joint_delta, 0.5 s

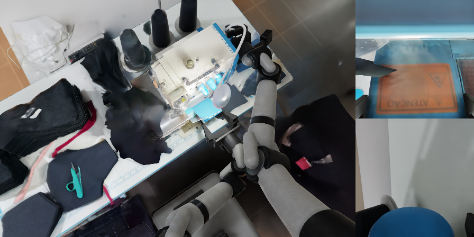R joints -27 -3 59 -60 57 38 13, 601 -460 85, 85 -17 -49, -50 1 -87, 81. L joints -27 -27 -115 -45 -117 35 -85, 404 -242 58, 97 -1 -23, 1 100 -1, 76. Camera 320 -45 842, 18 -12 -98, -56 -83 0

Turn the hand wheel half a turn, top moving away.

R566507487499540497272501 L504502500497504497501497
